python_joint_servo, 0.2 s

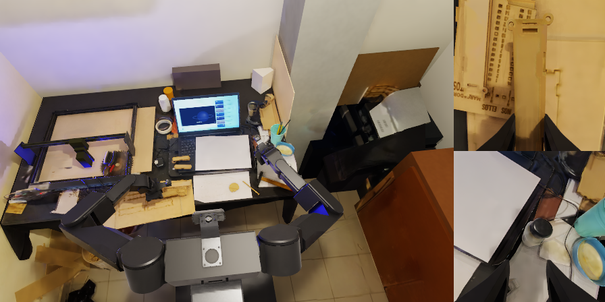R joints -37 43 44 -92 -42 -6 57, 541 -254 157, 63 14 -76, 43 -88 20, 34. L joints 55 -52 -79 83 48 -47 -45, 398 265 66, 3 -27 -96, -99 -13 0, 25. Camera -161 -49 1335, 52 -3 -85, -9 -100 -3
right.servo_j([-0.651, 0.746, 0.769, -1.608, -0.738, -0.104, 0.996])
right.gripper.move(0.034)
left.servo_j([0.957, -0.916, -1.381, 1.453, 0.843, -0.819, -0.783])
left.gripper.move(0.025)

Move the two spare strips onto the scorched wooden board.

right.servo_j([-0.676, 0.742, 0.803, -1.624, -0.755, -0.064, 1.070])
left.servo_j([0.948, -0.988, -1.370, 1.419, 0.820, -0.849, -0.723])
left.gripper.move(0.000)
